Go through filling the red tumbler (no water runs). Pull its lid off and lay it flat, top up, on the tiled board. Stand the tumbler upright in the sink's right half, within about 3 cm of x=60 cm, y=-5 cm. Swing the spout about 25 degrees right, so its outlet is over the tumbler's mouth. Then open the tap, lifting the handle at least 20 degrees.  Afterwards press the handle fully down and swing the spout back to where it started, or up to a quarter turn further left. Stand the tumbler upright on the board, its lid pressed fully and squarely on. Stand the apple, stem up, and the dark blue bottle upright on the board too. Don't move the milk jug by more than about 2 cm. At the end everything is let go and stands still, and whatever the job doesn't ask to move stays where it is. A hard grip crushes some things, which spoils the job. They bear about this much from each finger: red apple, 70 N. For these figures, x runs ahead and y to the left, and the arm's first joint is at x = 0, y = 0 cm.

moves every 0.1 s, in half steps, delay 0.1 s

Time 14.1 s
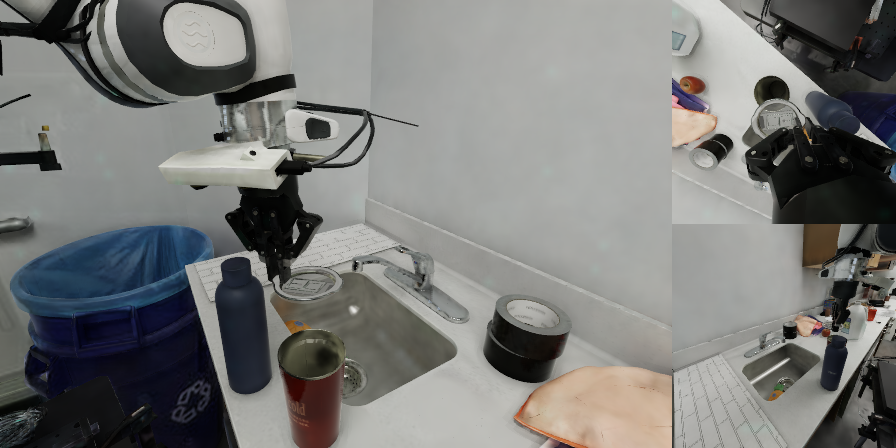C522 R476556349504600500407504538014e398441269

R435516687499494510490
R414524677499494510490
R399526668501494510490
R388530657501494508490
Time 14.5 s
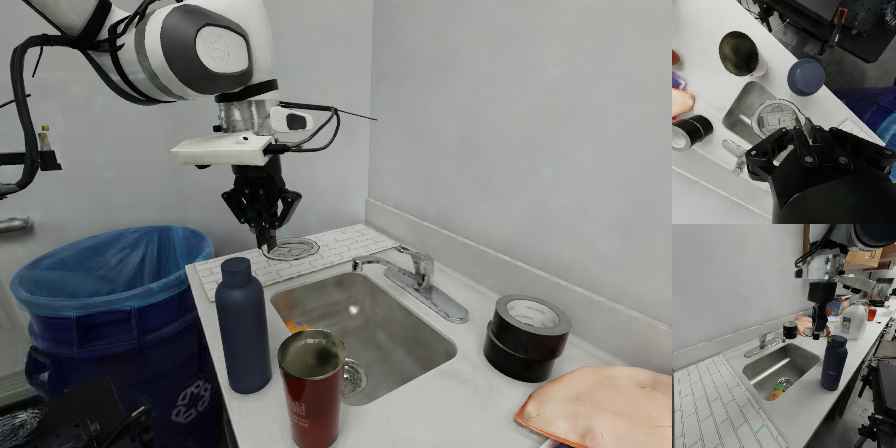C522 R465556374504600500406504534014e405440282

R380532652503494508490
R380538650503494506490
R380544652505494507490
R388550657505494507490
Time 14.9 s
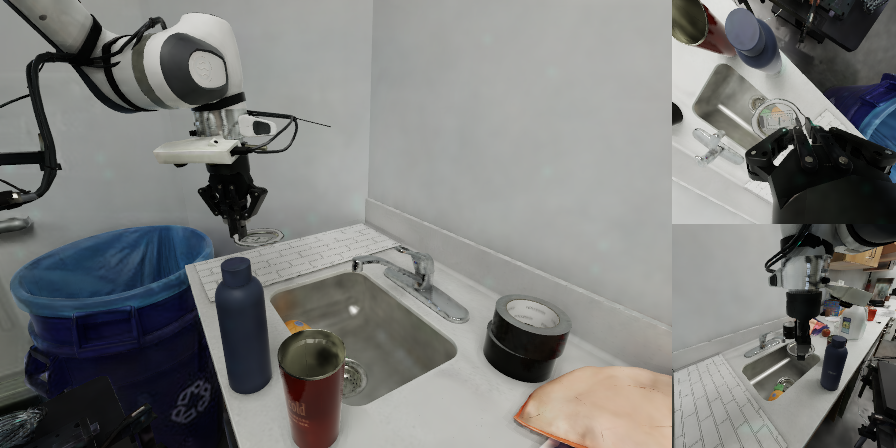C522 R447560394503600499405503530014e409441294

R393556661503494506490
R403562664504494504490
R409570669502494502490
R413582669502494502490
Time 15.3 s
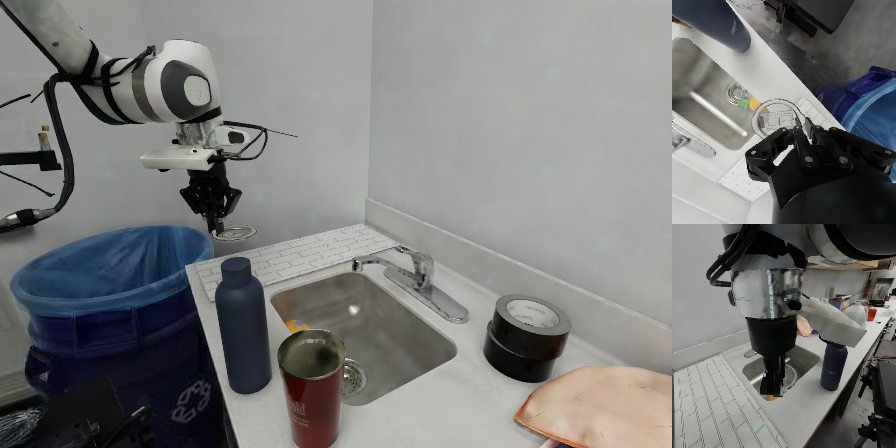C522 R430566414501600501404501526014e413446308

R415590669
R422608662
R428624654
R445636628
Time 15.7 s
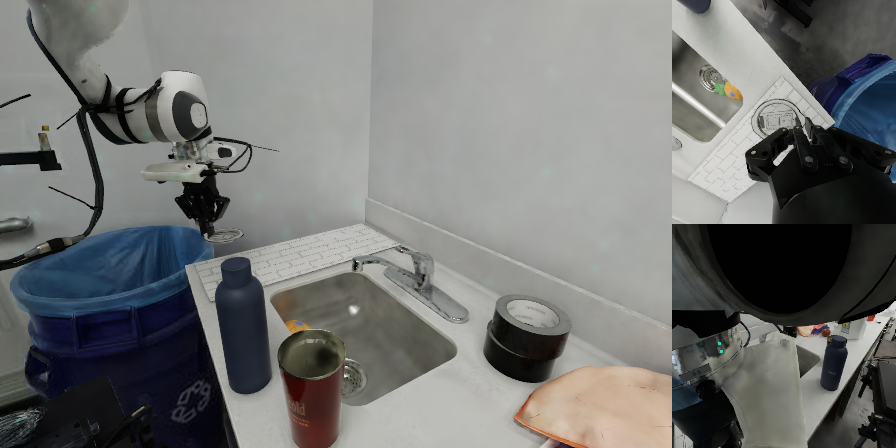C522 R417578434500600501403500524014e415457327

R460644607
R481630577
R493612554
R501580538
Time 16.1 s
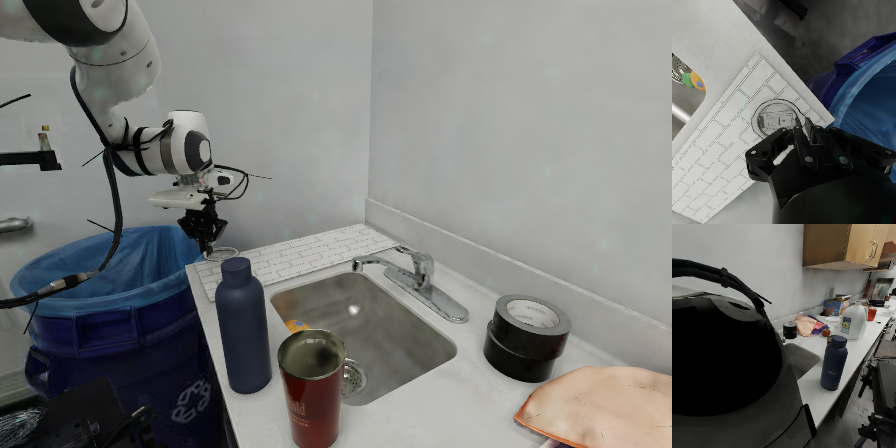C522 R410597445498600500403499524014e416471342

R504554528504498496490
R502536524504498496490
R502530520504498496490
R500522518504498496490
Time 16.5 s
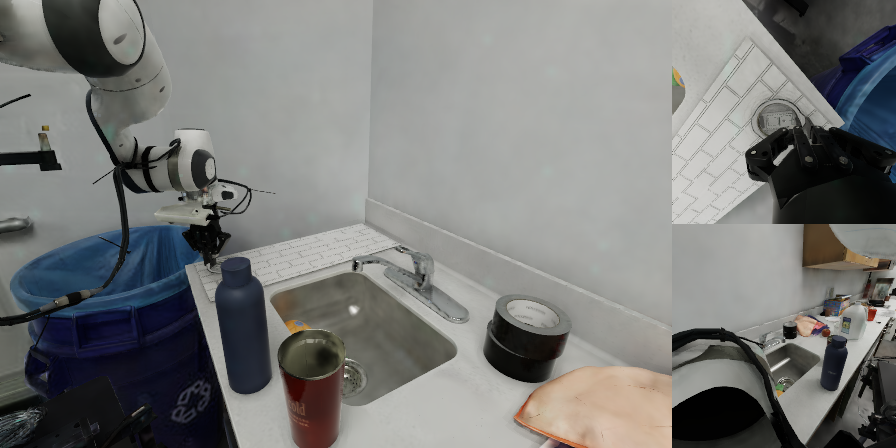C522 R410605447498600499403498524014e417477346

R501518516504498496490
R501514516504498496490
R501512516504498496490
R503510516504498496490
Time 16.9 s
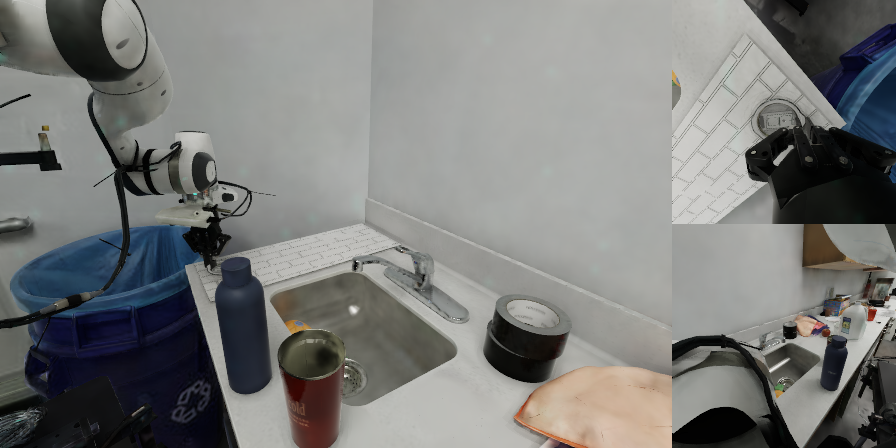C522 R410606448498600500403498524014e417478347

R503510516504498496490
R501510512
R499508508
R500504504
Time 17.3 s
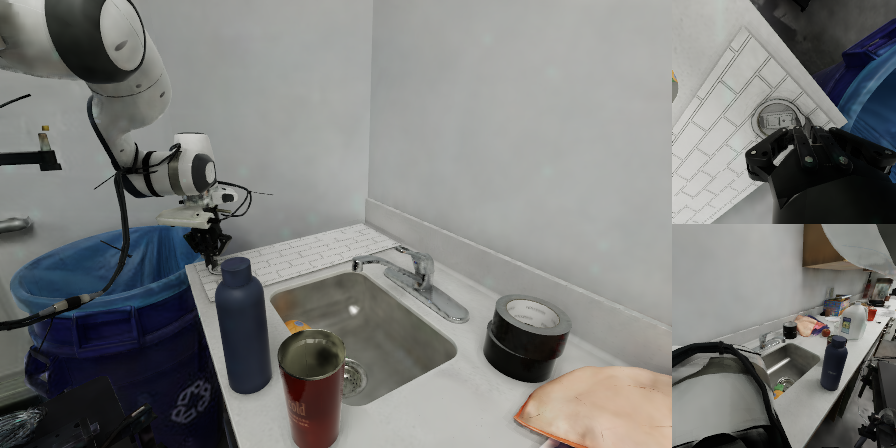C522 R410607449499600501403499524014e416478347

hold
hold
hold
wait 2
R500500498500500500514
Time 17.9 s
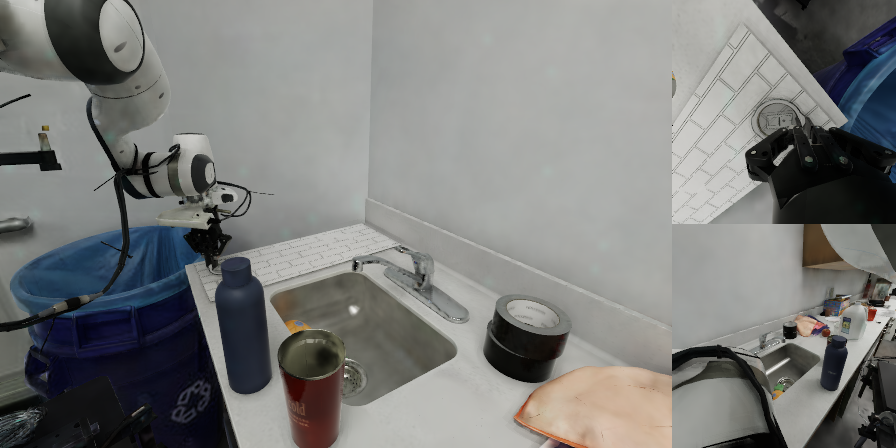C522 R410607450500600502403499523014e415479347

R500498498500500500514
R500494498500500500514
R500488498500500500506
R500462496
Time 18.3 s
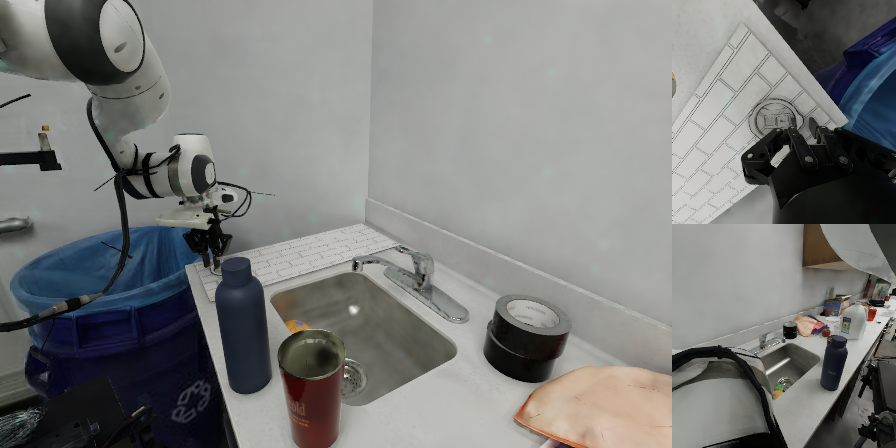C522 R410607450500600502403499524028e415479347

R503438494
R525410462500504500500
R547390426498508502500
R573388376496512504500
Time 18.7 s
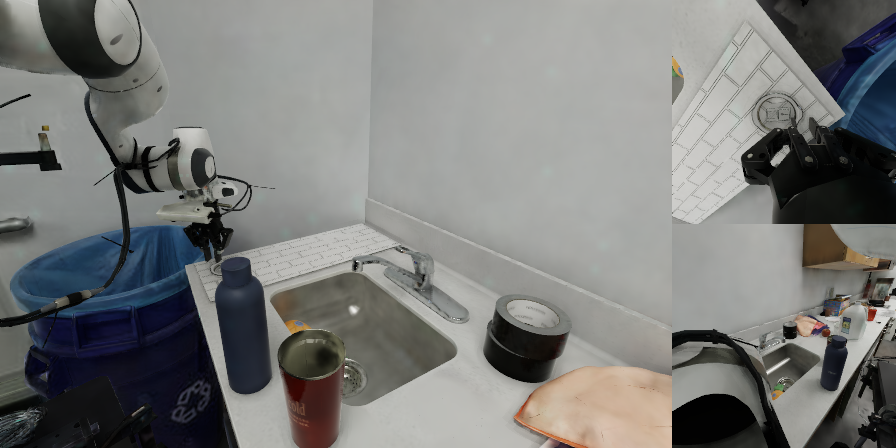C522 R412602451501600504403500524028e416475345

R588392339495514506500
R595404316495516506510
R591412305497516506510
R587418307501518506508
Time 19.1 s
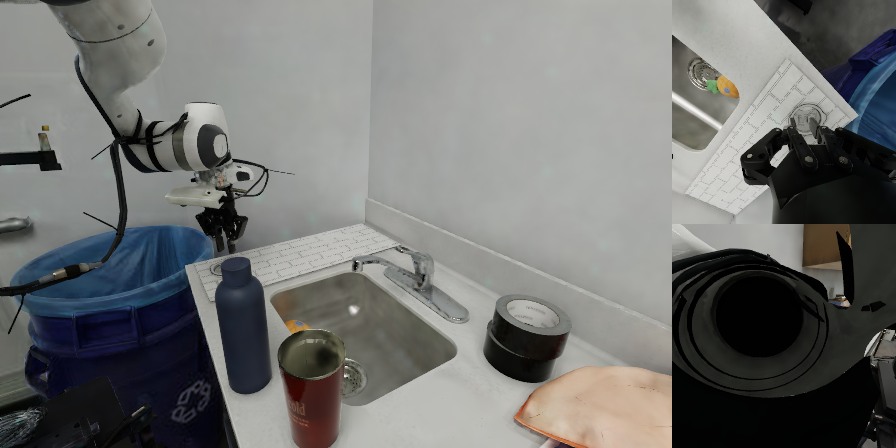C522 R428589436500600503405500532034e419462332

R587422309503520508500
R589422313503520506500
R590422317503522506500
R590424321504522504500
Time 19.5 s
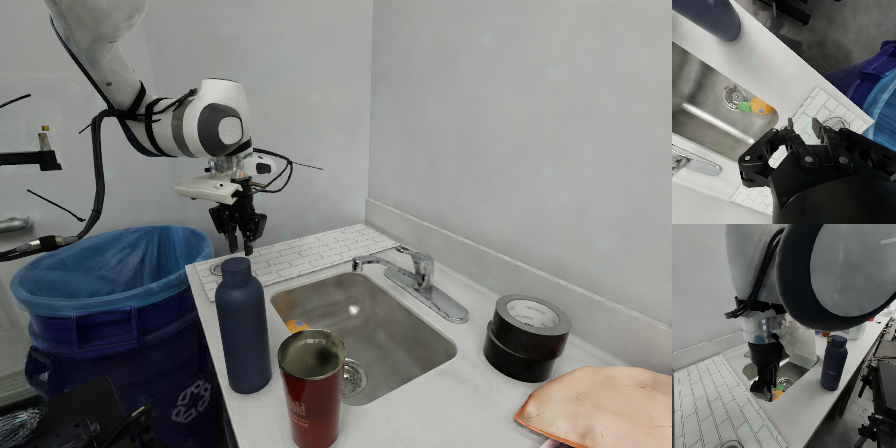C522 R445579412498600503410497542039e419449314

R588426321503522506500
R584430319503522506500
R578434316501522508500
R573442314501522508500
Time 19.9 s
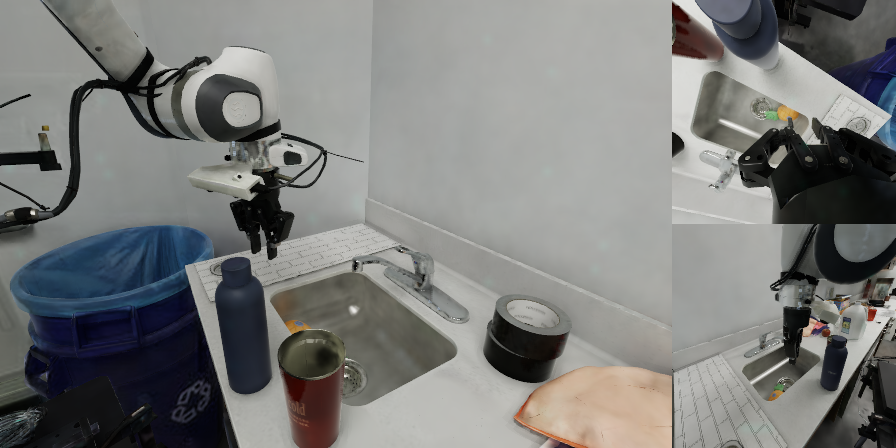C522 R463569390497600505416495553039e415443297

R566448315501520508500
R560458315503520508500
R554466316503518508500
R552476316503518508500
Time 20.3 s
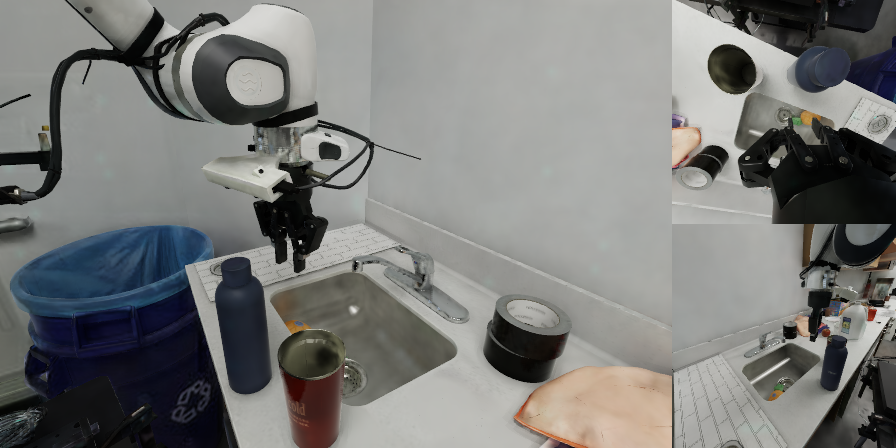C522 R479562365496600506423493563039e410440284

R550484316503516508500
R548502321501512506500
R545518329499510506500
R526540368499504506500
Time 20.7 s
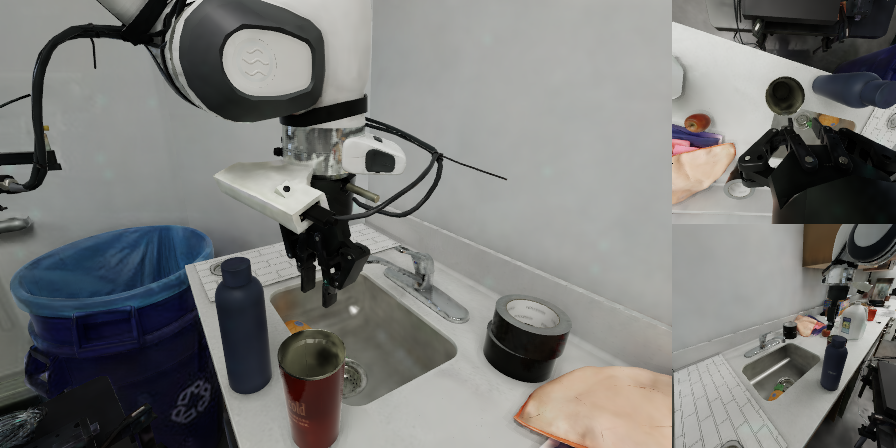C522 R491561339494599508430490570039e406440276

R510556405
R496548449
R492534477
R491520491
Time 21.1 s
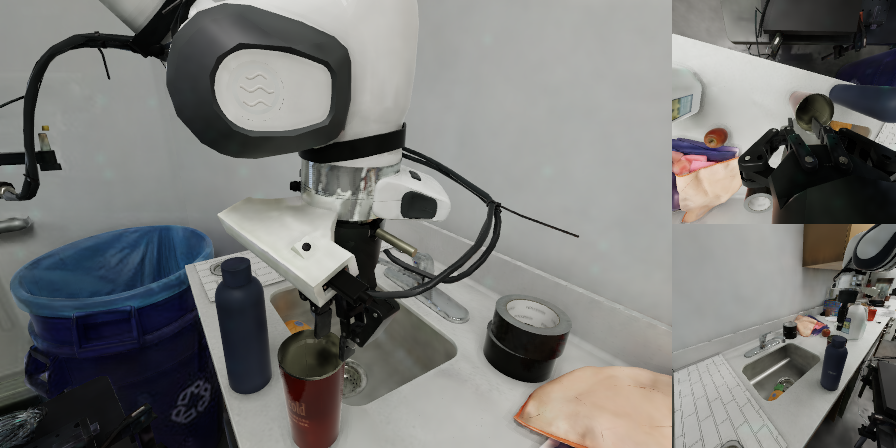C522 R495566325492599509432488572039e407440274

R491510493
R490506495
R490506495
R492504495
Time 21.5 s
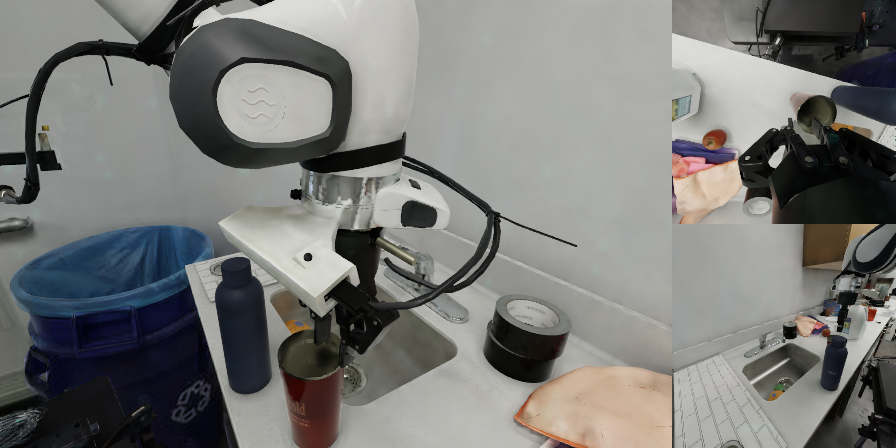C522 R495568324492599508431488572039e408440275

R492502495
R496500496
R496498498
R498496500
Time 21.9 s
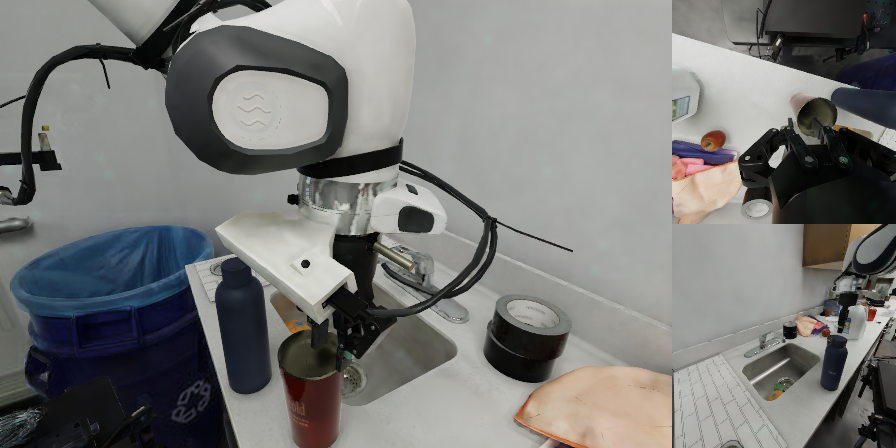C522 R494569324492599508431488571039e408440275

R498496500
R498496500
hold
hold
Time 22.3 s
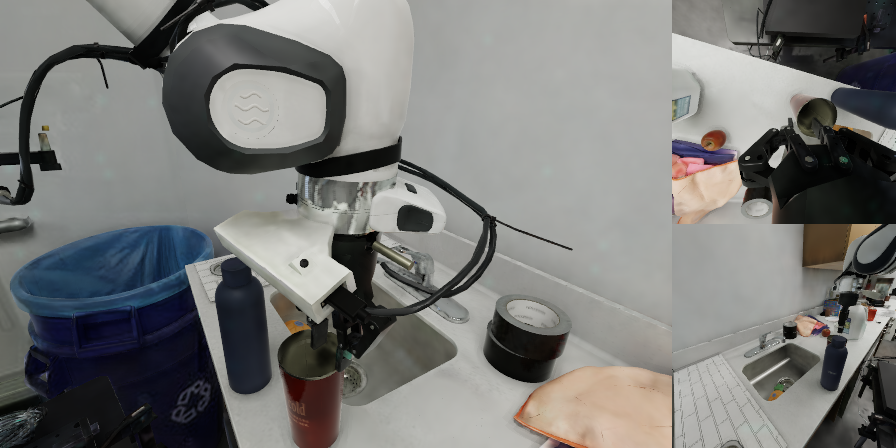C522 R494569324492599508431489571039e408440275

hold
hold
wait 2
R504528504
R505556508
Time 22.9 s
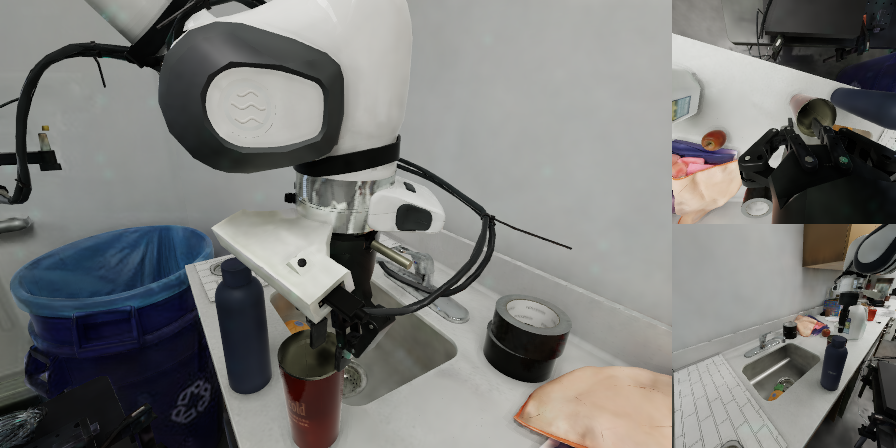C522 R494568323492599508431489571039e408440275

R505574508
R507584511
R505572512
R505556514
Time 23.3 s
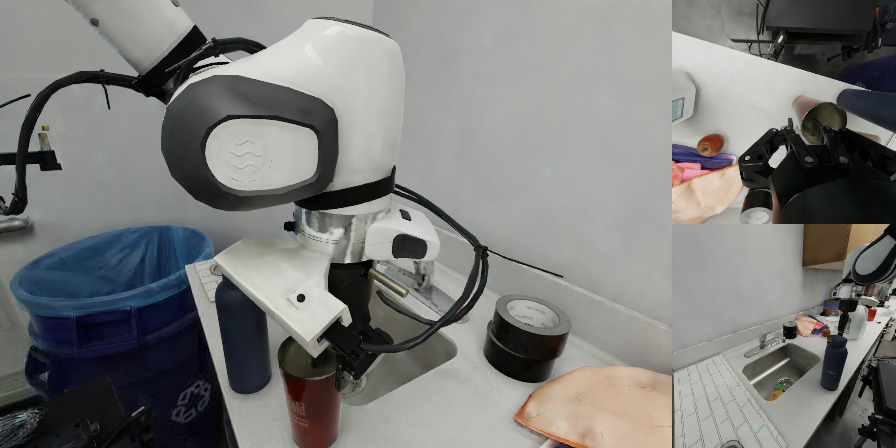C522 R494576323493599508430490571039e411440278

R505532514
R505514514
R505506514502502500462
R505504514502502500462
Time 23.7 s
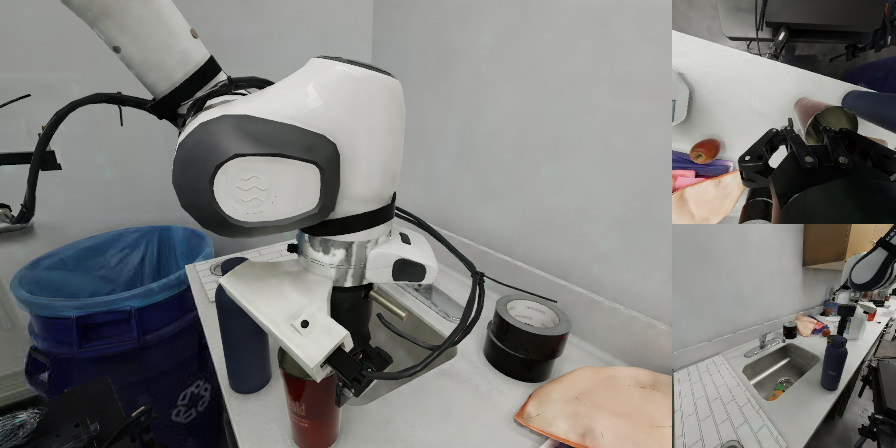C522 R494581323493600507430490571037e415440281

R505504514502502500465
R503504514502502502475
R503504514502502502485
R503506512502502502495
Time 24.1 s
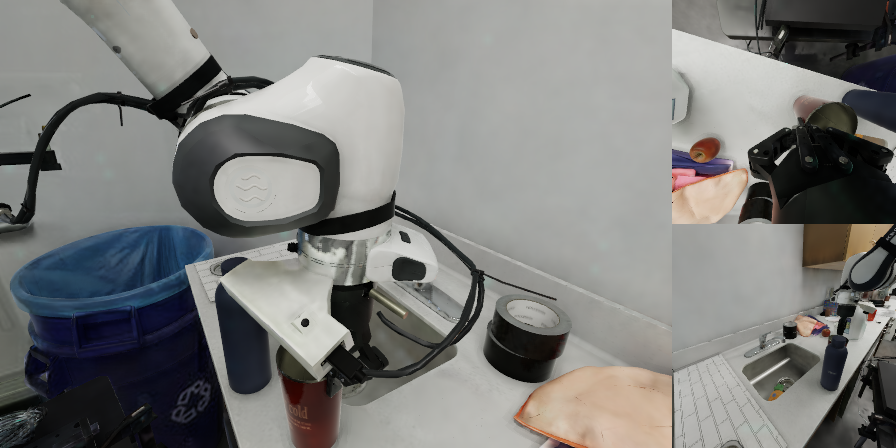C522 R494581323493600507430490571005e415440281

R503506510502502502495
R503506506500502500495
R506480505
R506454503
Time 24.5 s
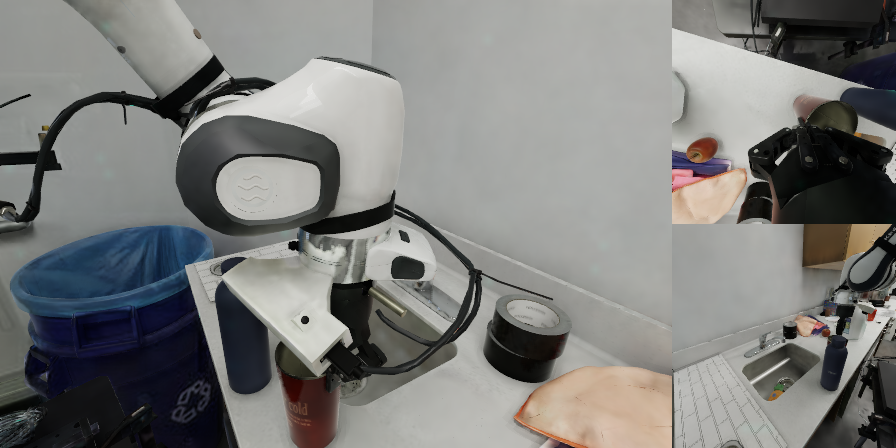C522 R494581325493599508431489571005e416440281

R518426524500500500495
R528400545
R549412585498486500495
R564436614498474500495
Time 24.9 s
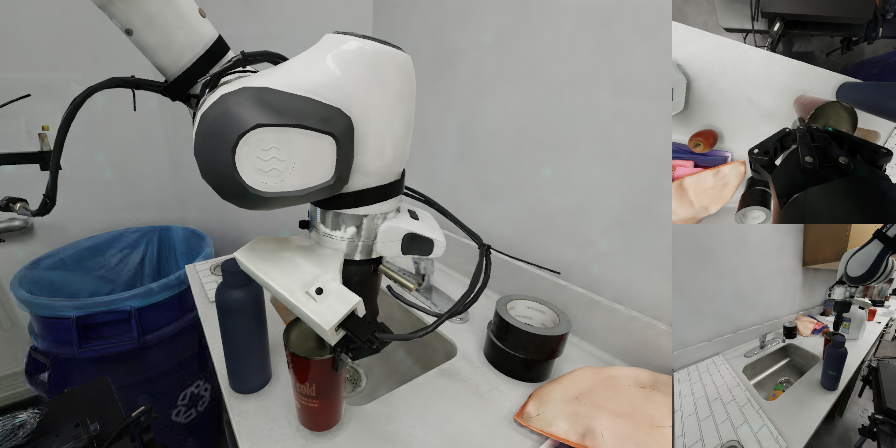C522 R497575329493599509430489570005e416441282

R573494627496460500495
R581546630494450501495
R590592620493442505495
R599614611493438505495
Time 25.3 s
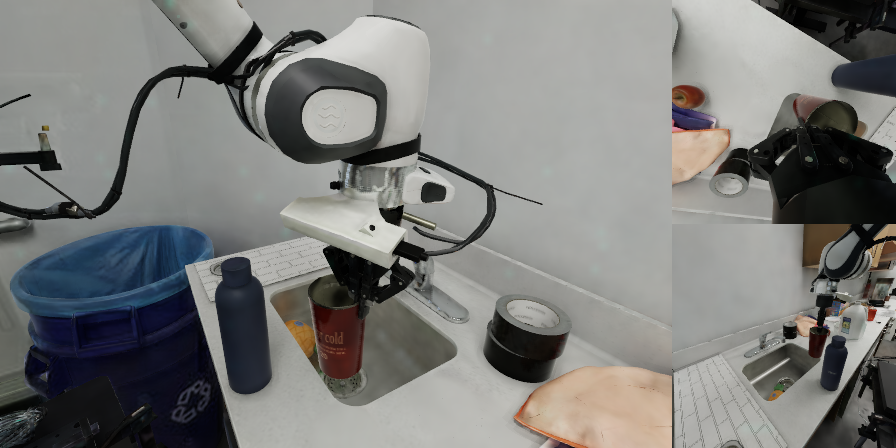C522 R505572348493599508417490556005e424443291

R609624606498436504495
R613624602500438502495
R612622594502446502495
R609620588502452502495
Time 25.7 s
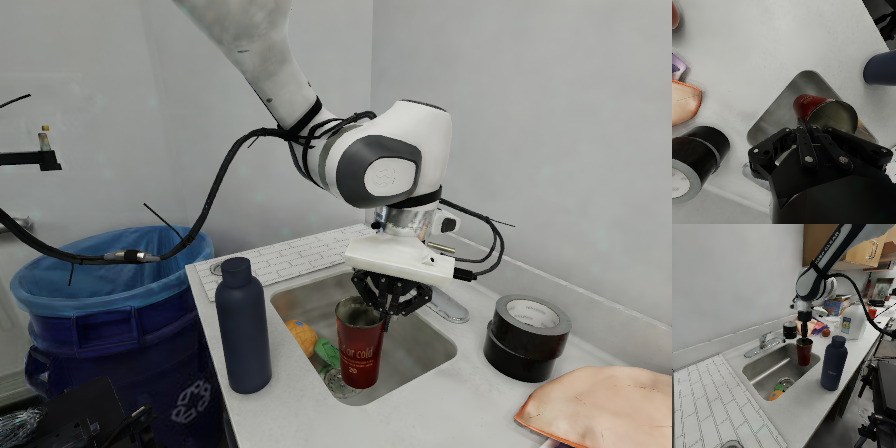C522 R517592363490599502404490528005e442456310

R590610568504468500495
R574600551504482500495
R554572529504492500495
R539544517
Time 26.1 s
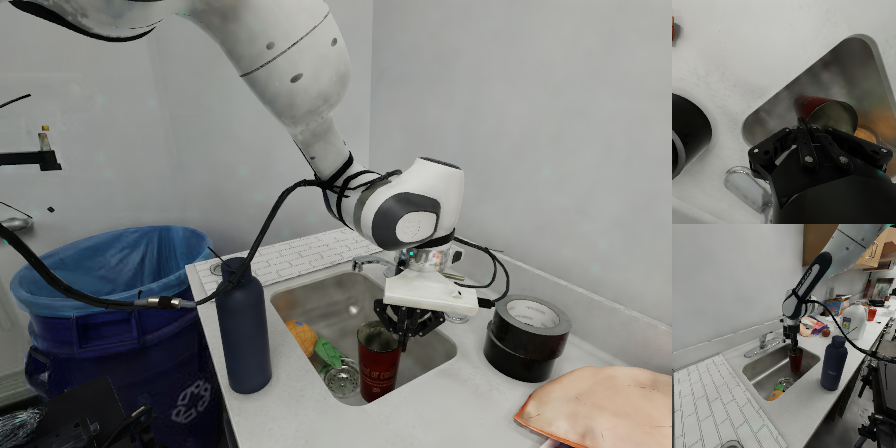C522 R526612372489599500401489512005e455472321

R529518511
R523500508
R520494506
R516498503
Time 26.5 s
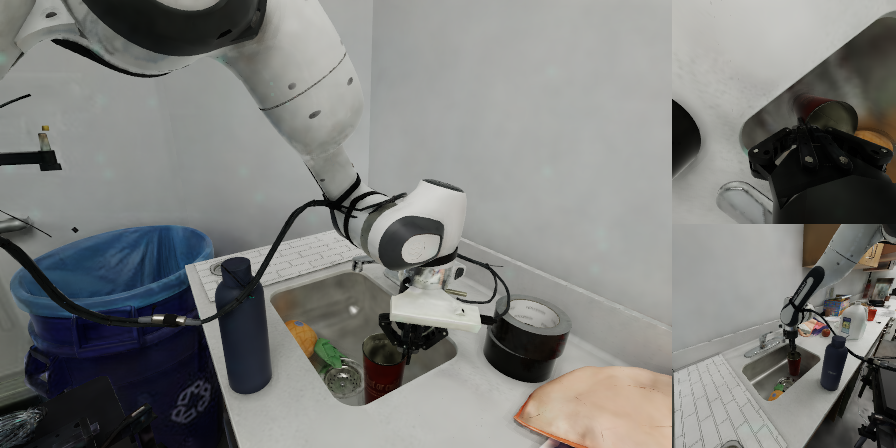C522 R529619373489599500401489511005e459479323

R514498501
R514498501
R514498501
R514498501
R514498501
R512498501
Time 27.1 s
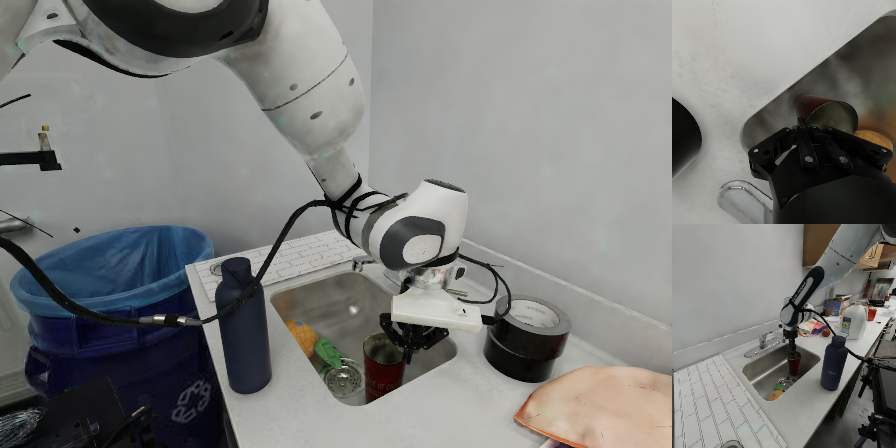C522 R529619374489599500401489511005e459479323

R510498501
R510498501
R506498501
R504498500
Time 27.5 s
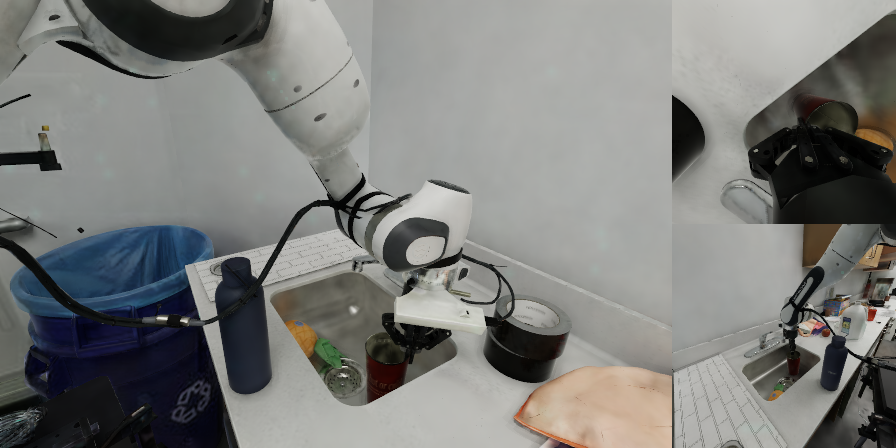C522 R530619374489599502401488511005e460479322

hold
hold
hold
R500498498498498500524
R500498498498498500524
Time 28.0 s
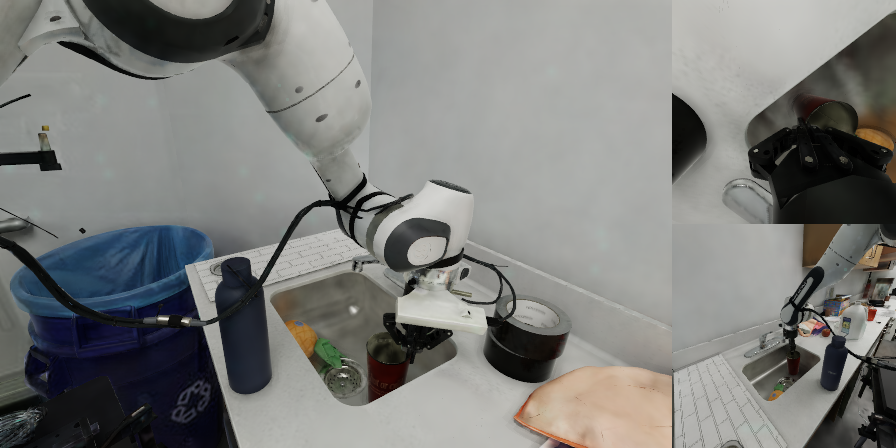C522 R530619374489599502401489511006e460479322

R500498498498498500522
R498498498498500500512
R498470498
R498442498
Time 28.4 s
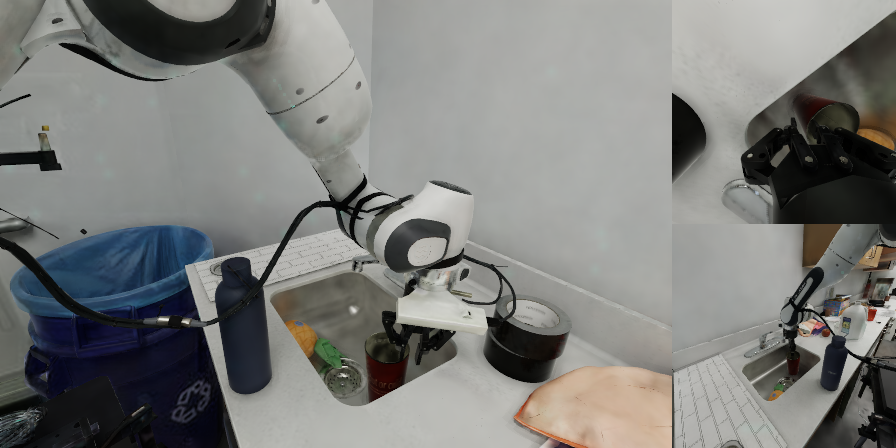C522 R531619374489599502401489510029e460479322

R499394512498510498500
R498352522496520496500
R493318538497536494500
R486302547495548492500
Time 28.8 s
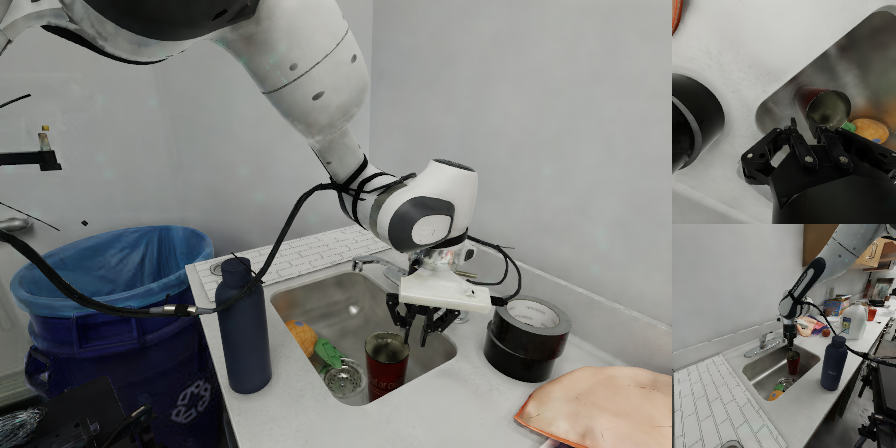C522 R533607378491600505402491515029e457475321

R475302556495558490489
R467310561495564490489
R448330570497568488492
R433346578499570488500
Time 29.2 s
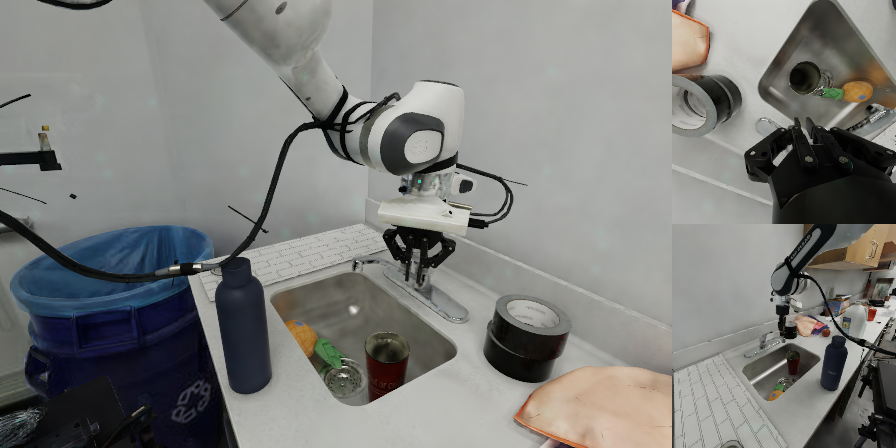C522 R533579390499600508409496540017e447464319

R400388584501570490500
R374424585501568490500
R364484558501560492500
R367530530501552494500
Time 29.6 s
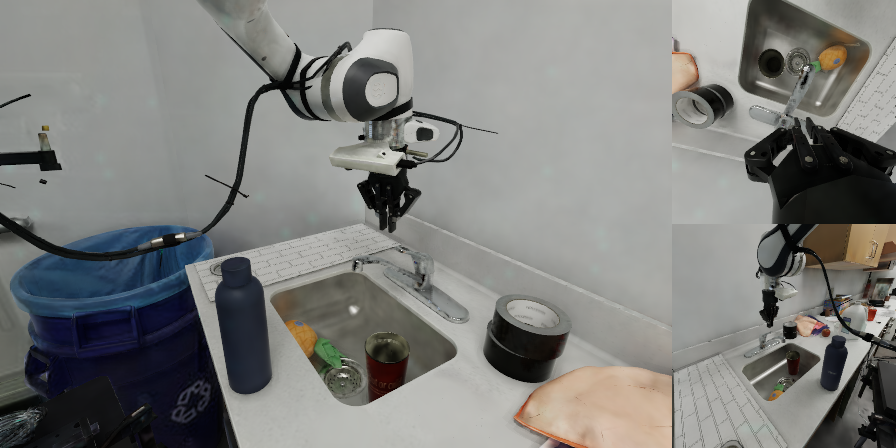C522 R520562408508599510426499567017e436458320

R405570488503542494500
R440592455501534494500
R473584443500524496500
R488570449498516496500
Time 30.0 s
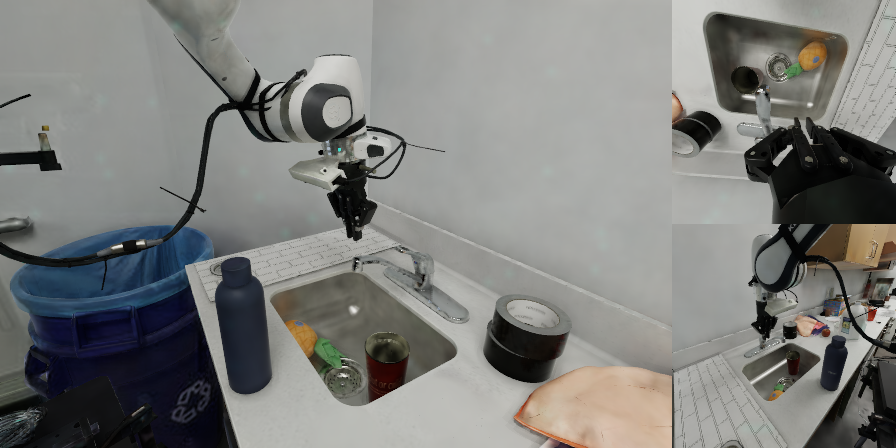C522 R506572412511599510440499580017e431457322

R502540456498510496500
R509520461498506498500
R515506447
R520498431
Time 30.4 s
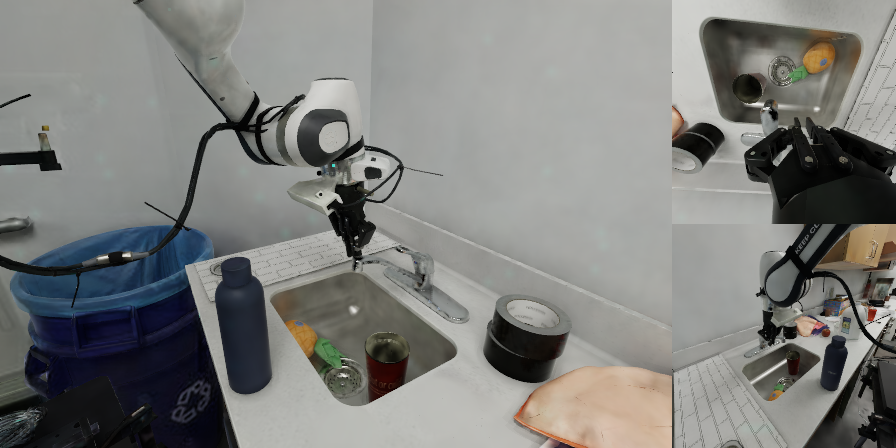C522 R506579407513599509443500582017e431457322

R525496418
R526492408
R526490410
R528488410
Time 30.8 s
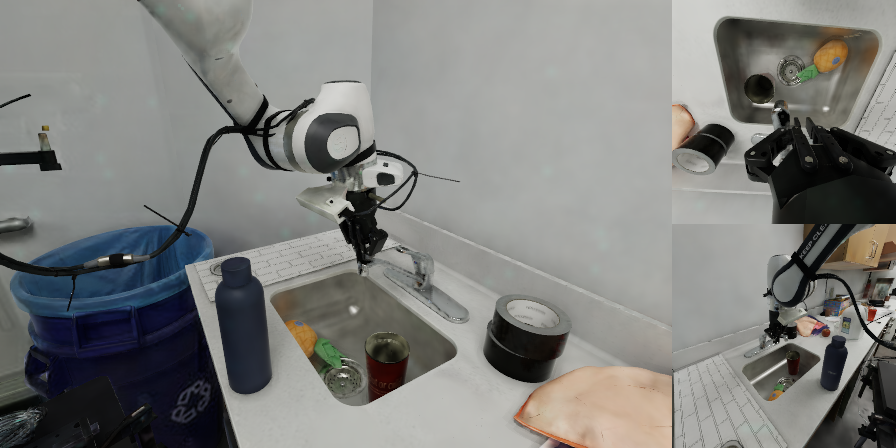C522 R512580400513599508444501583017e433457320

R527488418
R525490424
R511490445
R495492463
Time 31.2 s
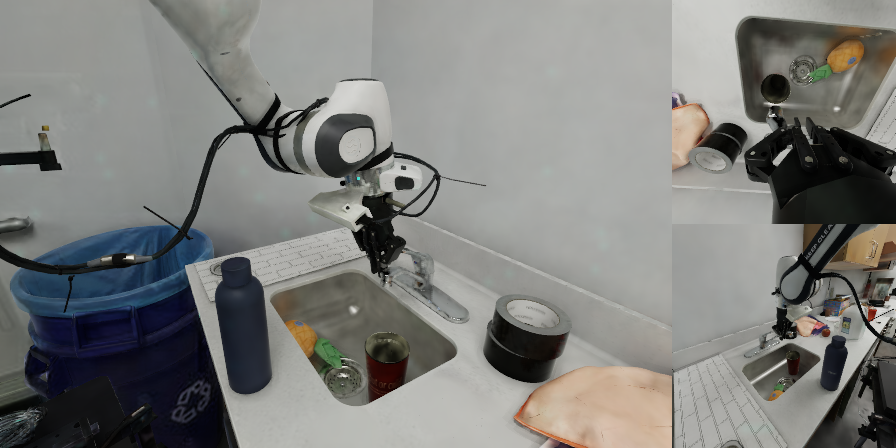C522 R519580390514599508443502582017e434455317

R491494511
R494498550
R500506570
R507516579
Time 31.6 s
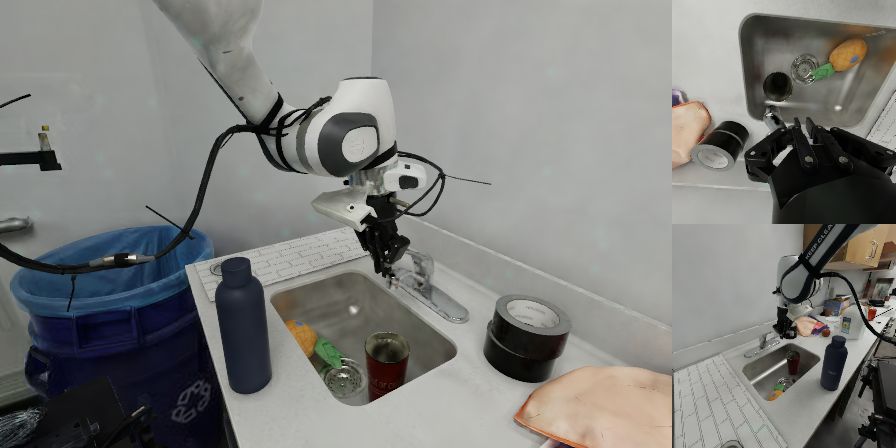C522 R519579392515599508442501582017e435456317

R517524558500506504500
R527524536499506506500
R532518523497508506500
R533510517497506506500
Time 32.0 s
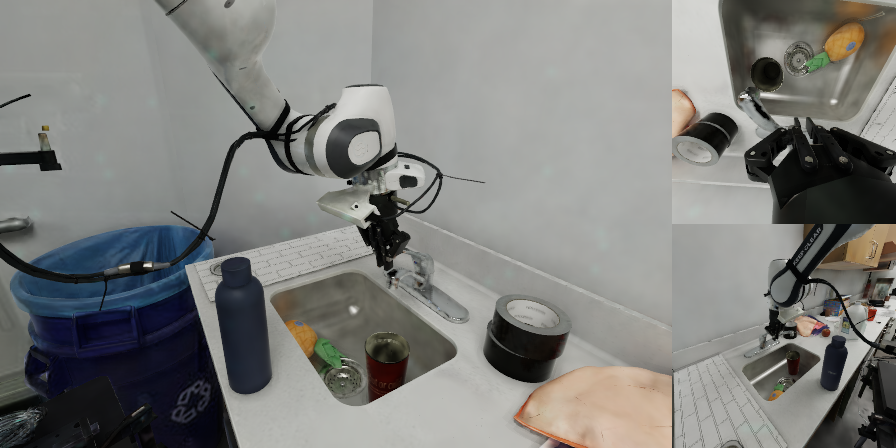C522 R522582401515598510442501581017e437461322

R527494516497506506500
R521482514499504506500
R517472516499504506500
R517466516499504506500
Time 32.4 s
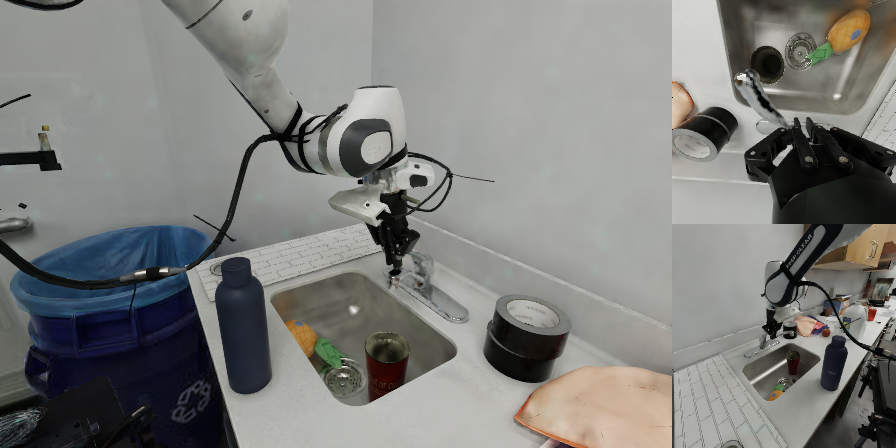C522 R527581403516598509443502582017e440464325

R523462518499504506500
R526460522
R528464525
R528466525
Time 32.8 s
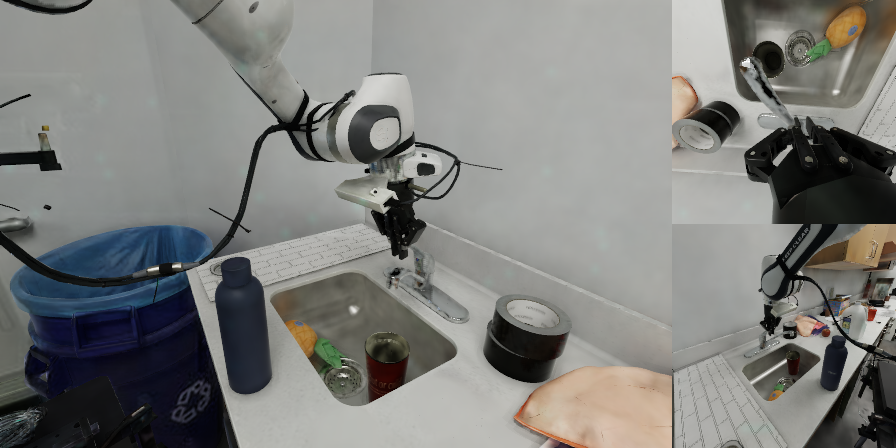C522 R530577405515599508443502582017e441464325

R526474524
R522478522
R515486517
R507492513
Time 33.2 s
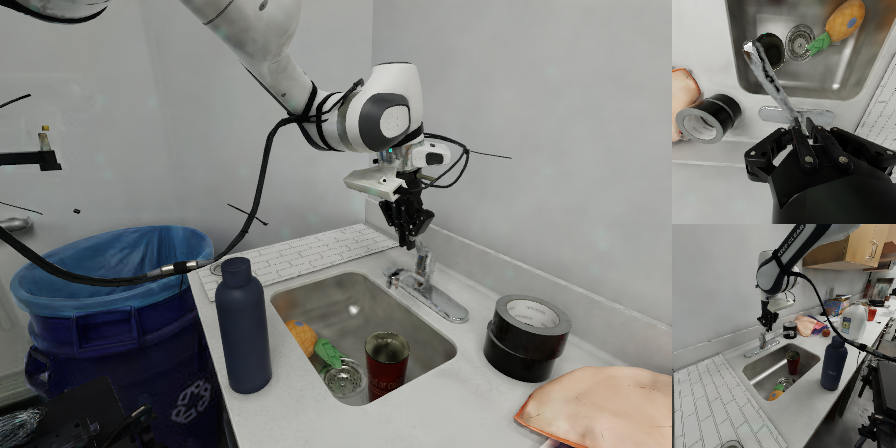C522 R534573407515599508444502583017e442466326

R501496510
R497498508
R495496506
R496496504
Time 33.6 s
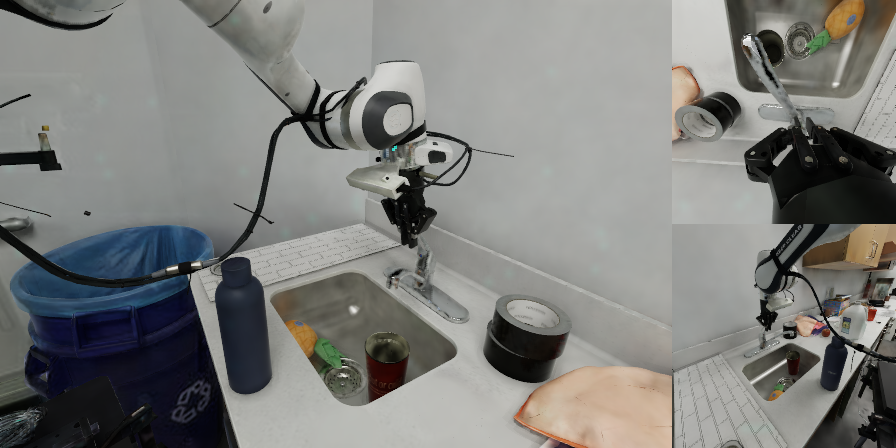C522 R535572408515599508444501583017e443467326

R498496502
hold
hold
hold
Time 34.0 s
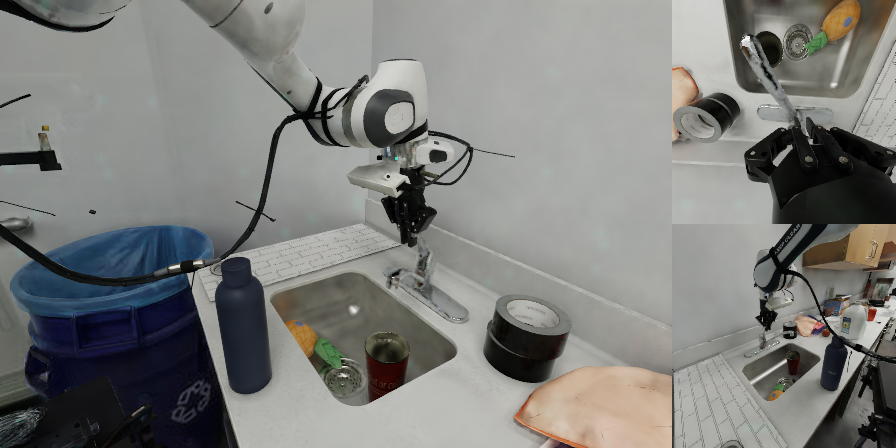C522 R535572409513599508444500583017e443467327

hold
R490470495
R483440488
R487416491
R493400493
R514420503
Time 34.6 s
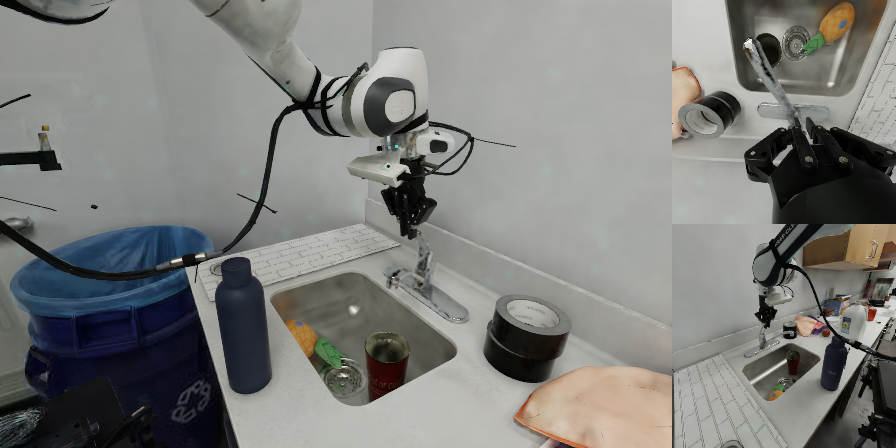C522 R535566410513599509444500583017e443466326

R533448513
R552488521
R564518530
R558550529
